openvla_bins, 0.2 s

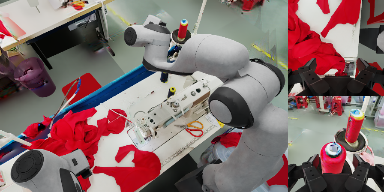R 101 -323 984, 48 -28 83, 81 51 -29, 70. L -246 314 673, 1 51 86, 57 70 -42, 85. Camera 1037, 0 -48 -88

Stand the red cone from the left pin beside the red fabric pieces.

128 128 128 128 128 128 210 128 128 128 128 128 128 255
